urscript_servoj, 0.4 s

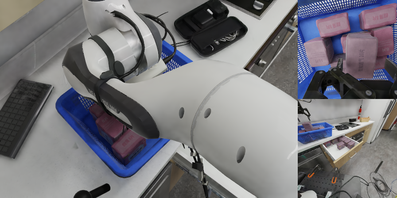R joints 4 16 28 -99 -9 114 -1, 550 313 185, -1 0 -100, -58 81 0, 81. Camera 146 204 851, 49 5 -87, 3 -100 -4
servoj([0.0745, 0.2877, 0.4936, -1.7286, -0.1511, 1.9971, -0.0113])
rq_move(0)

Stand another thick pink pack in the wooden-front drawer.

servoj([0.0820, 0.3263, 0.4856, -1.7616, -0.1730, 2.0591, 0.0114])
rq_move(1)
